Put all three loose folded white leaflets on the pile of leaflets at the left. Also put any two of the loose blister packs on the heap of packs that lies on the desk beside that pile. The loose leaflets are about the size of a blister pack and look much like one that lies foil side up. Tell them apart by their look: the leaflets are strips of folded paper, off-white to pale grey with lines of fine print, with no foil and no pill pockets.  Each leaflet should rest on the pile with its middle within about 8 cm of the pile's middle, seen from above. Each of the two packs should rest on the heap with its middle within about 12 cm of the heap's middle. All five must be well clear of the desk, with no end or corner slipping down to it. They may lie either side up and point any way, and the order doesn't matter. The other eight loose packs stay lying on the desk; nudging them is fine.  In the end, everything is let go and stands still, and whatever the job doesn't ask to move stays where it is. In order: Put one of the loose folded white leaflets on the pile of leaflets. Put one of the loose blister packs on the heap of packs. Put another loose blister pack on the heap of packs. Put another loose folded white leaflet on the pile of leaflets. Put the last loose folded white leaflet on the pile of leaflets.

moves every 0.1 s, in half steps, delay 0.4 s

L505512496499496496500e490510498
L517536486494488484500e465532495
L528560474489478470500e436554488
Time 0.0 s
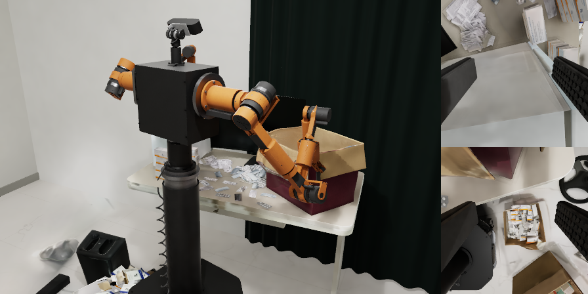C521 R600686628515597520576502436073e577669569 L461646770497600503439501421072e410619766

L530564470486474467500e419562481
L523552471487476472500e424552480
L512530480492484481500e446534485
L504512492496494493500e478514492
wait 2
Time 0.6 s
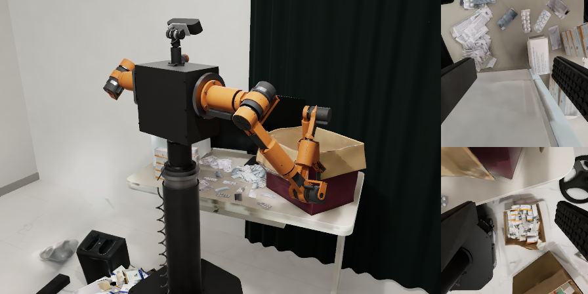C521 R600686628515597520576502436073e577669569 L468658764518598496452505412072e399629763

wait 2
L503508497500498503500e507506496
L513536484498492507500e526526484
L528570464496484511500e549552465
L538596443496480517500e570572443
L546610421495476519500e584582423
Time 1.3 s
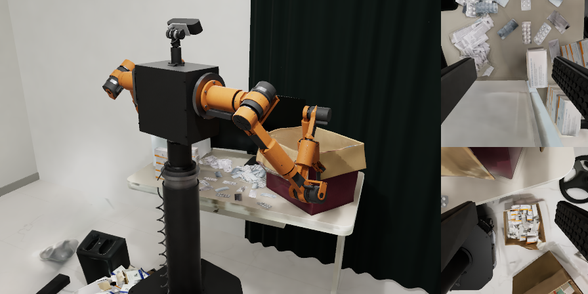C521 R600686628515597520576502436073e577669569 L469661762524597494457505410072e394634760

L551610401497474521500e590586405
L550598387500472518500e592580391
L549578383503474516500e585570383
L545558385505476512500e578554384
L540538397504478507500e564540395
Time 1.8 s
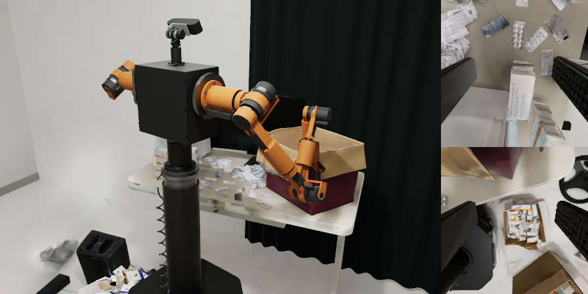C521 R600686628515597520576502436073e577669569 L477683749512599495474498403072e408648747

L531522421504484505500e546526418
L518510452503490503500e529512450
L508502481e512504480
hold
hold
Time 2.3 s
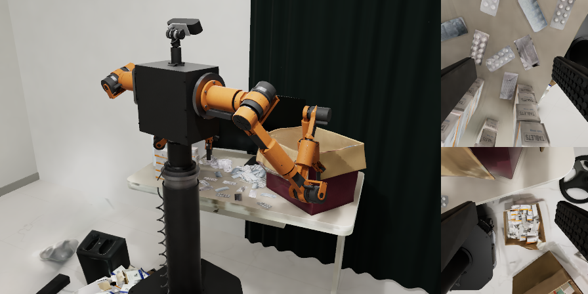C521 R600686628515597520576502436073e577669569 L489699721502600499497499400072e427663721

hold
hold
L500500500500500500483
L500500500500500500483
L500500500500500500487
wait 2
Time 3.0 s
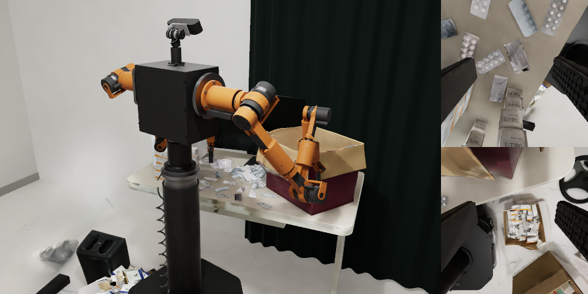C521 R600686628515597520576502436073e577669569 L491700716501600499500499400070e430665715

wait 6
L496520498500494500500e487510490
L487570490497476500500e456534466
L469622484496460498500e424554438
L449646482500456500500e403560422
L439636483503462503500e408548426
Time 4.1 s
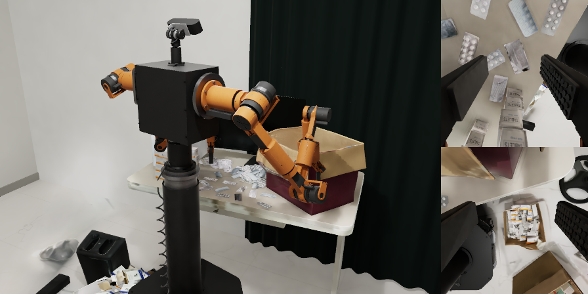C521 R600686628515597520576502436073e577669569 L490700716501600499501499400053e429666713

L452590485503476503500e437528448
L476538493501490502500e474510478
L494508499
hold
hold
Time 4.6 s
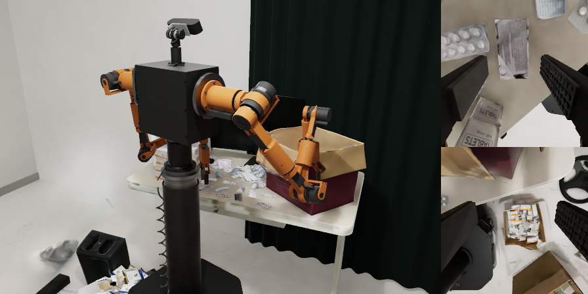C521 R600686628515597520576502436073e577669569 L480730713500600499533499406053e412676700

hold
L500502500
L502504499
L503504500
L503504500
L502506499
L502506499
L503504500
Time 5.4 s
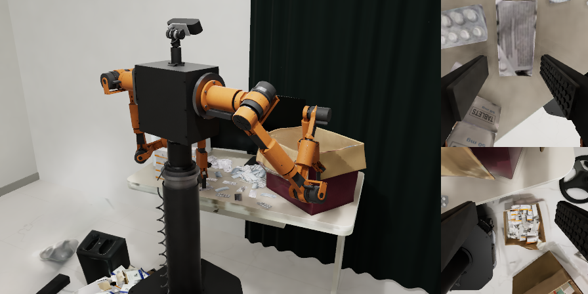C521 R600686628515597520576502436073e577669569 L479733713500600500536500407053e409678697

L503504500e497498513
L502504499e497498513
L501504502
L501504502
L500504500
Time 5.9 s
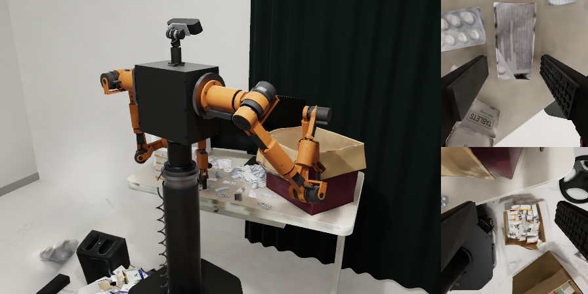C521 R600686628515597520576502436073e577669569 L480734712501600500536500407053e409678697

L499506498
L500506500
L500506500
L500506500
L500504500
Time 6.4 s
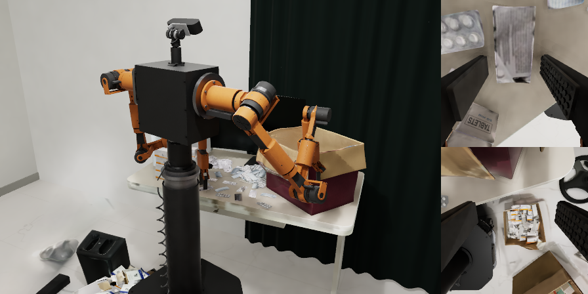C521 R600686628515597520576502436073e577669569 L480735713501600500536500407053e409678698

L500504500
L500506500
L500506500
L499506498
L497504500
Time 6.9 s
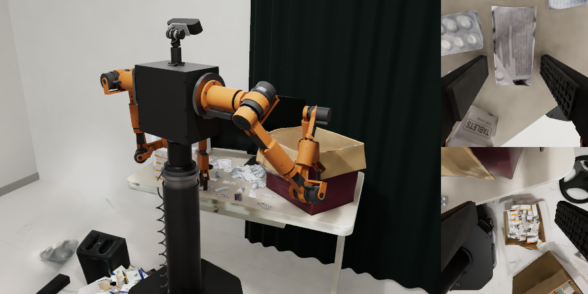C521 R600686628515597520576502436073e577669569 L480736713501600500536500407053e408678699

L498506501
L500506500
L500504500
L500504500
L500500500
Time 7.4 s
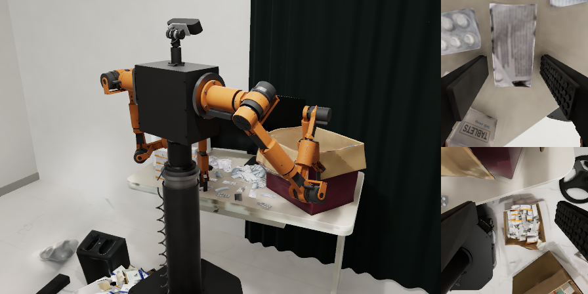C521 R600686628515597520576502436073e577669569 L480737713501600500536500407053e408678698

L500500500
L499500498
hold
L500498500500500500493
L500496500500500500493
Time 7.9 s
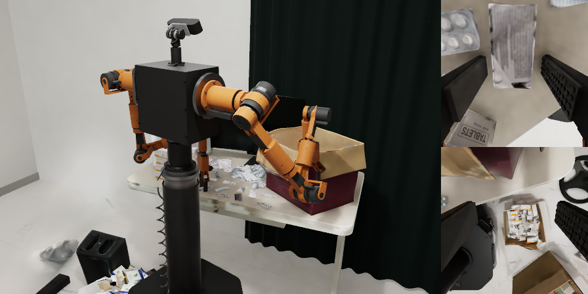C521 R600686628515597520576502436073e577669569 L480738712501600500536500407055e408678698

L500496500500500500487
L500498500500500500492
L500498500500500500481
L500500500500500500486
L499500498500500500488
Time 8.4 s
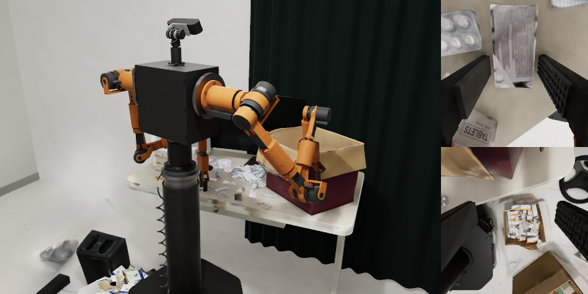C521 R600686628515597520576502436073e577669569 L480737713501600500536500407047e408678698

L500500500500500500488
L500502500500500500488
L503480503
L505460506
L528444531512500498490
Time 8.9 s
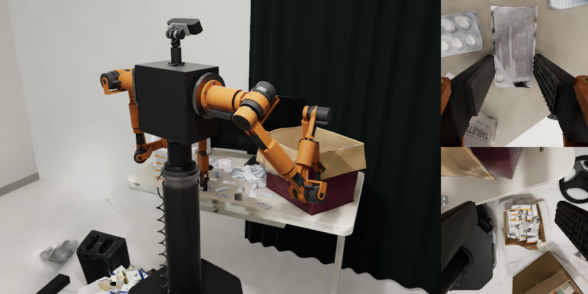C521 R600686628515597520576502436073e577669569 L480737713501600500536500407039e408677699

L551436556523502494490
L559434565528504493490
L557434567529504494490
L535460539516502497490
L510488510
hold
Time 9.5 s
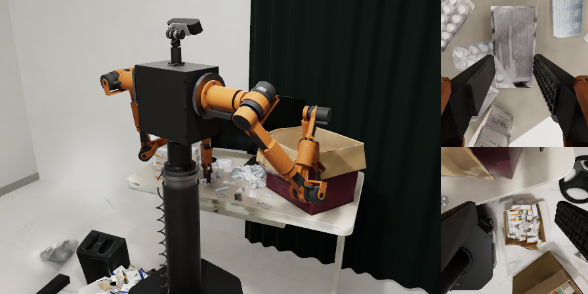C521 R600686628515597520576502436073e577669569 L486726721503599511535509407039e414675702

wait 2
L504502515e501498504
L515506553503498500490e510492512
L526510601507498502490e520484525
L527512641507496502490e531474534
L525514666507496502490e537466539
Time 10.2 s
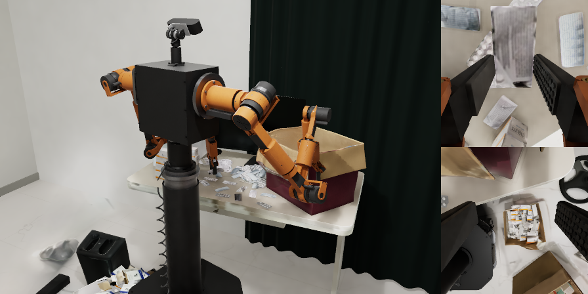C521 R600686628515597520576502436073e577669569 L493719727505598520534517408039e421672707

L516516673e541462541
L508518664e541458541
L501520646496498498490e543454540
L498522618493500498490e541456534
L499522587493502495490e534462526
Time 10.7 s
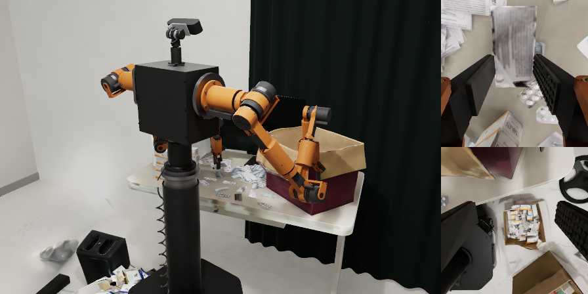C521 R600686628515597520576502436073e577669569 L498723760502597525535523409039e427666714

L500518557493502495490e524472517
L501510530e515482511
L503502510e505494503
hold
hold
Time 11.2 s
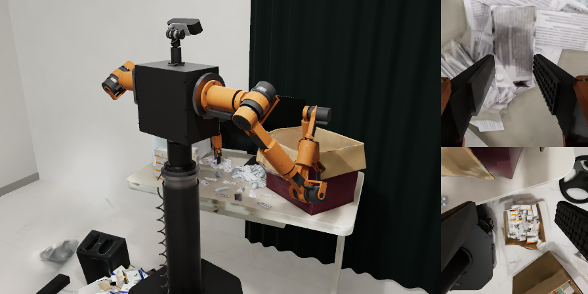C521 R600686628515597520576502436073e577669569 L497730791504598521534518408039e437656722

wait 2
L500502500
L500504500
L500506500
L500506500
L500500500
L500500500
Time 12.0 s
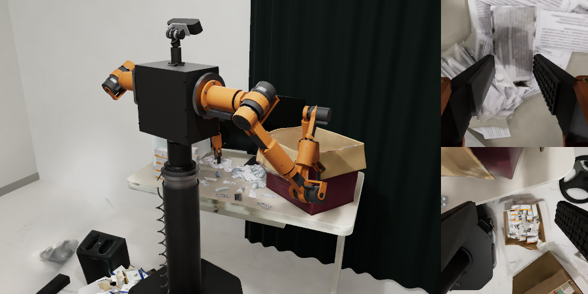C521 R600686628515597520576502436073e577669569 L497730794505598520534517408039e438654724

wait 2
L500498500
L500494500
L500496500500500500514
L500498500500500500509
L500500500500500500507
hold
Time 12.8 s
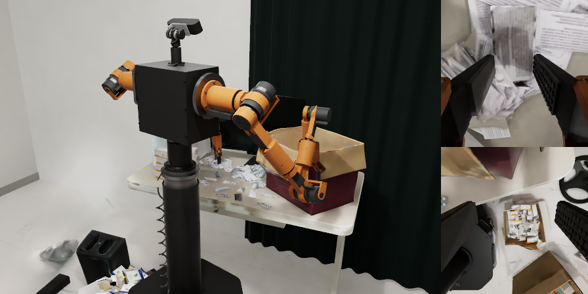C521 R600686628515597520576502436073e577669569 L498731794505598520534517408039e439654724

hold
hold
L499480496
L498460491
L493446459498516501500e476518499
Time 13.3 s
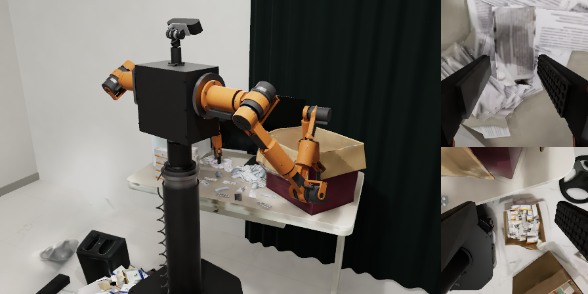C521 R600686628515597520576502436073e577669569 L498731794505598520534517408048e438654724

L484438430497532505500e461532493
L478440417495538507500
L480438418497538505500
L488468450498520501500
L496494485
hold
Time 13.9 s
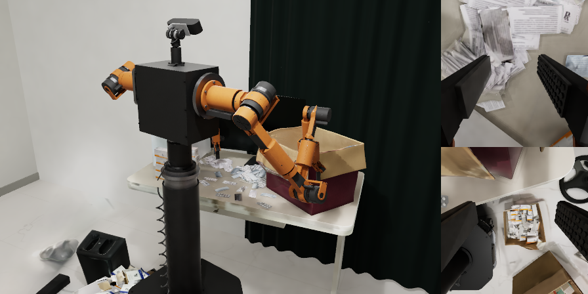C521 R600686628515597520576502436073e577669569 L496718784506598518519516403048e435657722

hold
hold
L502506493500508503500e495502504
L503518472501530504500e478510505
L503536438502558509500e455522506
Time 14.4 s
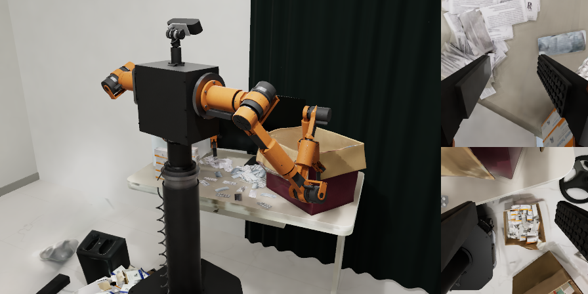C521 R600686628515597520576502436073e577669569 L494711775507599516506515401048e431661720

L496558400500578513500e437528505
L483574366494590515500e427530506
L464584343489592515500e424528503
L445580338484586516500e428524500
L440566358486570514500e443518497
L456540409489542509500e465510498
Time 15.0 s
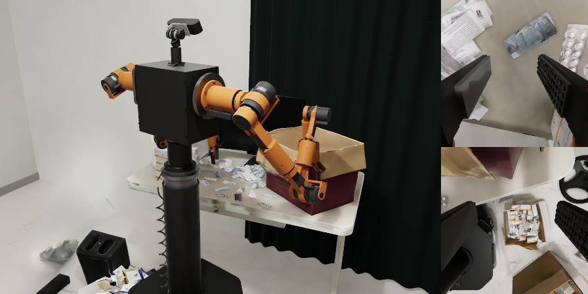C521 R600686628515597520576502436073e577669569 L494720759506599513459514410048e423665721

L481516464495516504500e484504500
L498502494
hold
hold
hold
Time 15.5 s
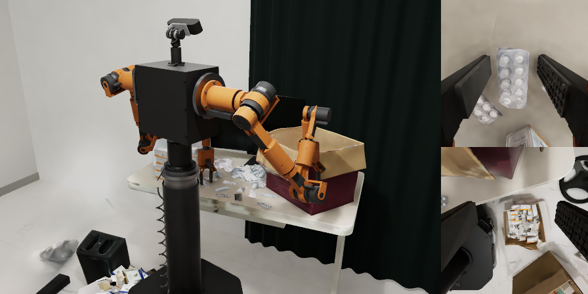C521 R600686628515597520576502436073e577669569 L483736726500600499414499449048e408670721

L500502500
L501504502
L501504502
L501504502499498498500
L501504502
L500506500
L500506500
L500506500
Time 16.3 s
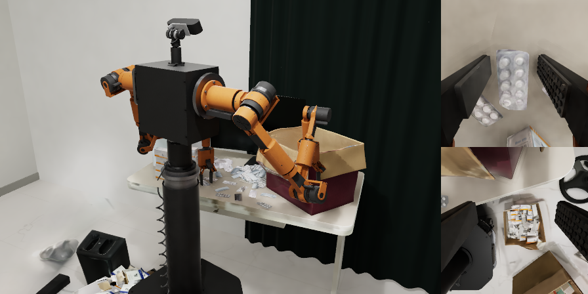C521 R600686628515597520576502436073e577669569 L484736726500600499414500449048e408670721

L500506500e501506489
L500504500e503506487
L500500500
L500500500
hold
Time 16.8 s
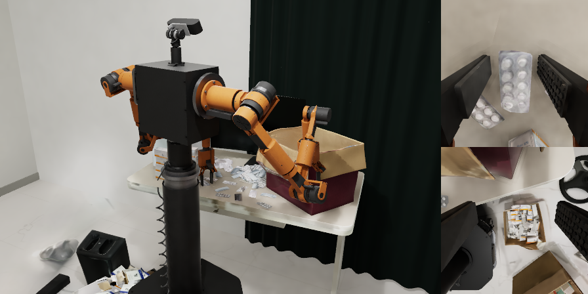C521 R600686628515597520576502436073e577669569 L484737726501600499414500449048e408670721

hold
L500498500500500500494
L500498500500500500494
L500498500500500500489
L500498500500500500492
L501498502500500500481
L497500503500500500486
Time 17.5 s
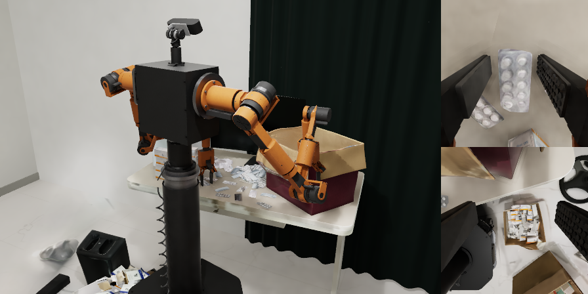C521 R600686628515597520576502436073e577669569 L484737726501600499414500449046e408670720

L500498500500500500489
L500500500500500500490
L500500500500500500490
L503480503
L507460505
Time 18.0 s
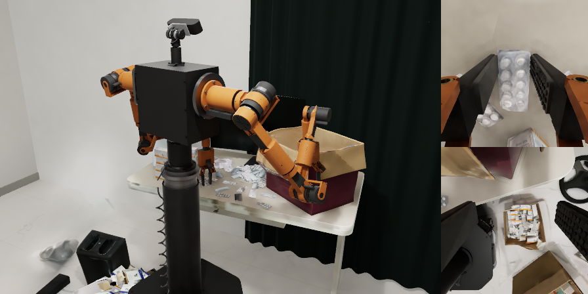C521 R600686628515597520576502436073e577669569 L484737726501600499414500449033e408670720

L538444518506516495490
L568436532511530491490
L580432538510534490490
L580432538510536490490
L546460522506520495490
L514488507e510498497
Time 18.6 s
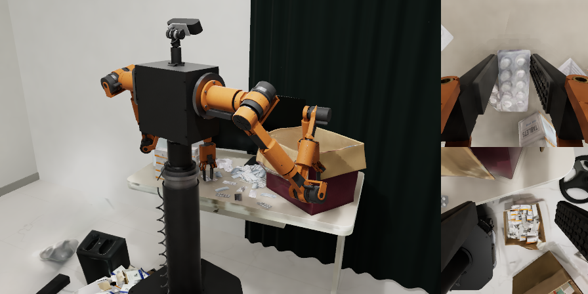C521 R600686628515597520576502436073e577669569 L488729730502600502410503456033e412668723

Le500506490
hold
hold
hold
L508502504500500497490e502500499
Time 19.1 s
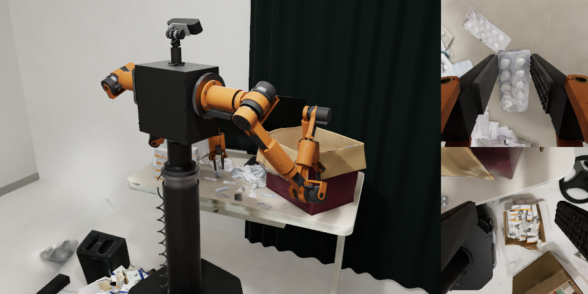C521 R600686628515597520576502436073e577669569 L501718735509599506404510474033e421661729

L533506515502504496490e515496496
L563512529505510493490e532490492
L588514541505512491490e546486490
L602518548507516489490e557480487
L607518552508520488490e560476485
L605518549511522488490e561474483
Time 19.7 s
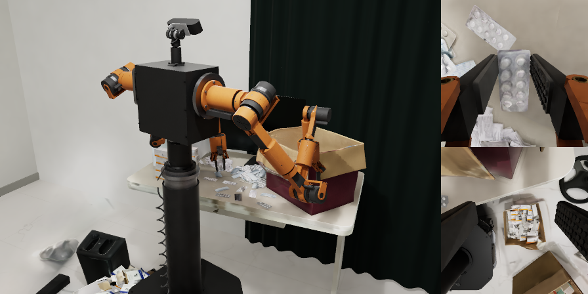C521 R600686628515597520576502436073e577669569 L505720737510599506403512477033e423661728

L598518544511522491490e560472482
L585518534509522492490e557470481
L570514525509520492490e546474483
L550512516507516496490e534480488
L529506507504510499490e522486492
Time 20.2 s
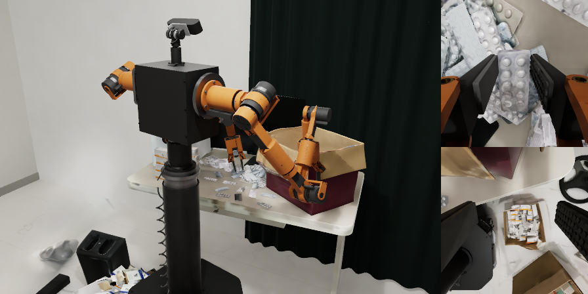C521 R600686628515597520576502436073e577669569 L531725750521597511403522496033e438655724

L513500503e507496496
hold
hold
hold
hold
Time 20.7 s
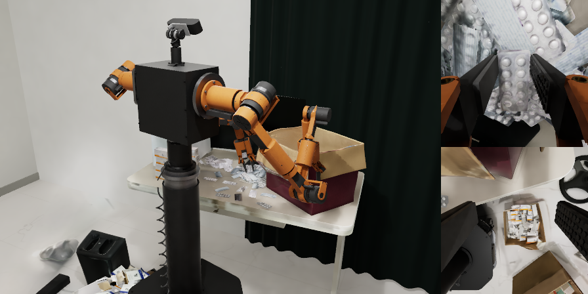C521 R600686628515597520576502436073e577669569 L544728755527595514404525511033e448650721

L500502500
L502504499
L500504500
L500504500e492494519
L500506500e491492523
L500506503
L498504501
L500504500
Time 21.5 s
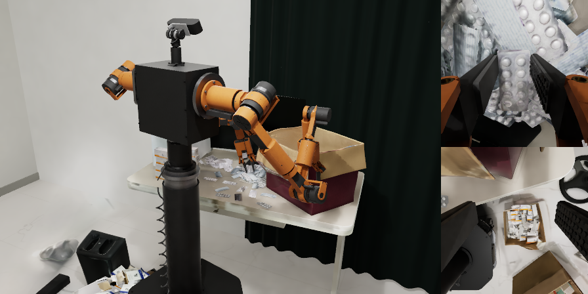C521 R600686628515597520576502436073e577669569 L545729754527595514404526512033e448649721

L500506500
L500500500
L500500500
hold
hold
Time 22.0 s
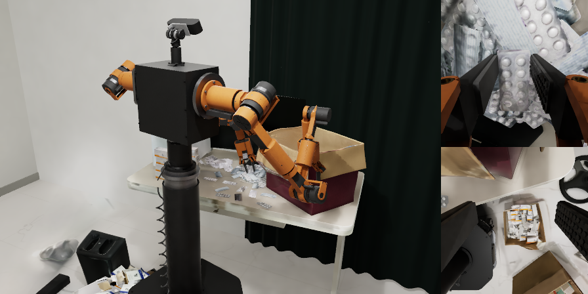C521 R600686628515597520576502436073e577669569 L545729755528595514404526512033e448648724

L500498500
L500494500
L500496500500500500514
L500500500500500500509
L500500500500500500507
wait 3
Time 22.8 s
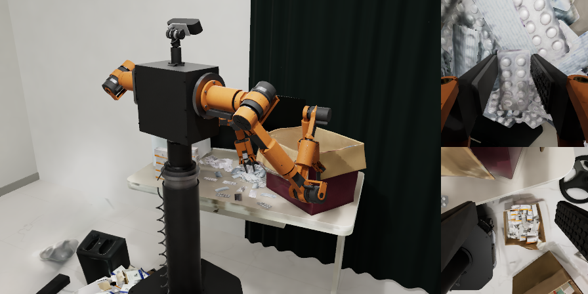C521 R600686628515597520576502436073e577669569 L545729755527595514404526512038e448648724

L496480498
L493460495
L469446471504514507509e476500530
L445440449507528515509e468502534
L436440447510532518507
L437438445510532518500
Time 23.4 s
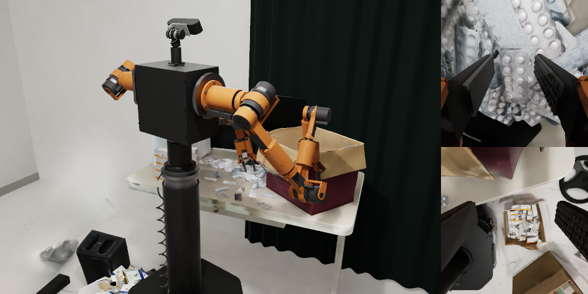C521 R600686628515597520576502436073e577669569 L544727754527595514404525512041e447648724

L463464468505520509500
L491492492
hold
hold
hold
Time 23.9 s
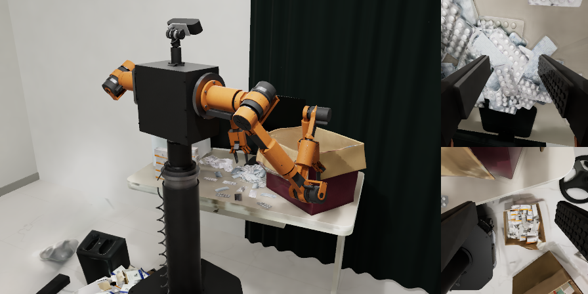C521 R600686628515597520576502436073e577669569 L532710742519597515408512537049e442649730

L501536463502506506500e509512477
L500608381504520515500e523538424
L501648315507532518500e529554383
L500612339507528512500e521542400
L500544425504514505500e510516453
L501508486
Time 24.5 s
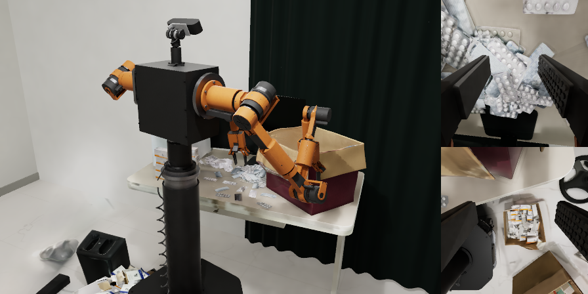C521 R600686628515597520576502436073e577669569 L531717736516597516409508540049e442650727

hold
hold
hold
hold
L500502503
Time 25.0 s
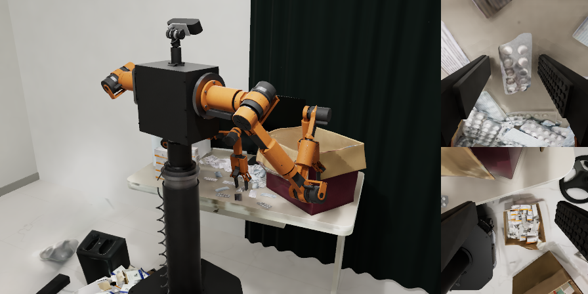C521 R600686628515597520576502436073e577669569 L531735711511598517416501554049e446658710

L500504503
Le496514473
L500504503e495518465
L499506498
L498504501
L501504502
L500506500e498508478
L500506500e497510477
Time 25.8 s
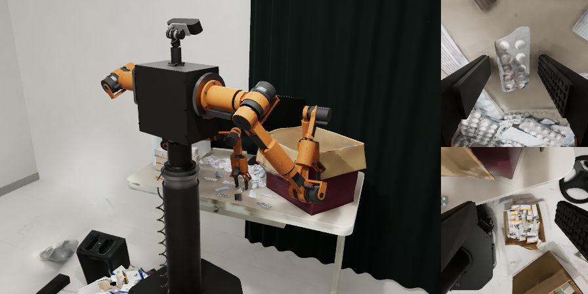C521 R600686628515597520576502436073e577669569 L531736712512598517416501554049e445660707

L497508497
L500506500
L500506500
L500500500
L500500500
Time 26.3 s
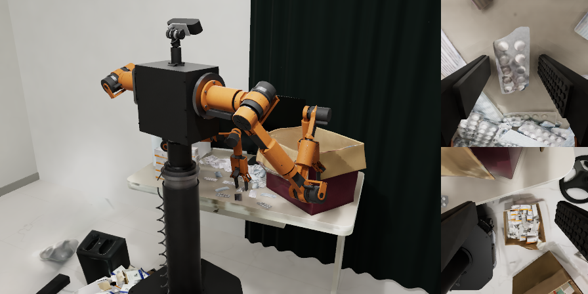C521 R600686628515597520576502436073e577669569 L531737712512598517416500554049e445661704

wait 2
L500498500500500500492
L499496498500500500492
L499498498500500500487
L502500499500500500492
L500500500500500500481
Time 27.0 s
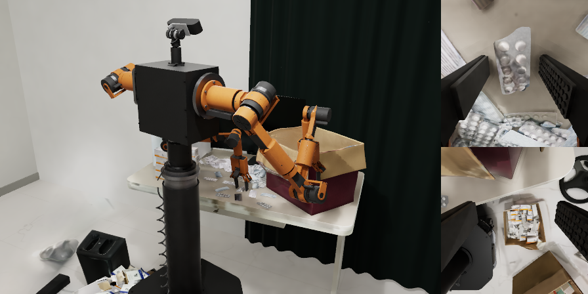C521 R600686628515597520576502436073e577669569 L531737712512598518416500554050e445661704

L502500499500500500484e500504490
L499502498500500500490e500504490
L499502498500500500490
L499502498500500500490
L500482503
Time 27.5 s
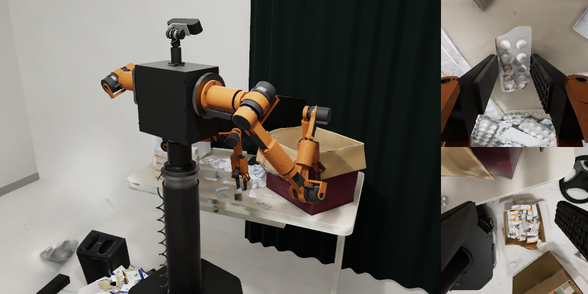C521 R600686628515597520576502436073e577669569 L531736713511598518416500554033e445661704

L501460507
L497446541504512492490
L496438573509526485490
L490438589513530484490
L493436586512530483490e439510558
